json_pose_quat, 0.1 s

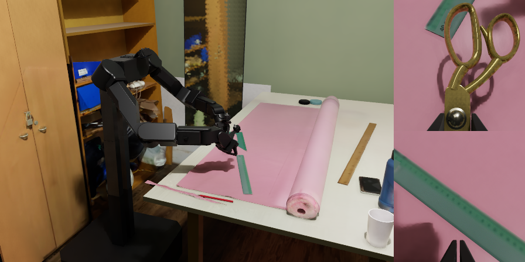R 611 -88 92, 40 54 -74, 82 -57 2, 2. L 494 154 65, 46 -45 -76, -70 -72 1, 20. Camera 996 -1663 796, -33 88 -34, 94 35 0
{"right": {"position": [0.611, -0.088, 0.092], "rotation": [0.157, -0.824, -0.437, -0.325], "gripper": 0.002}, "left": {"position": [0.494, 0.154, 0.065], "rotation": [0.133, 0.871, -0.351, 0.318], "gripper": 0.020}}

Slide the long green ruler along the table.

{"right": {"position": [0.635, -0.088, 0.077], "rotation": [0.142, -0.858, -0.363, -0.335], "gripper": 0.003}, "left": {"position": [0.494, 0.190, 0.062], "rotation": [0.101, 0.896, -0.281, 0.329], "gripper": 0.000}}
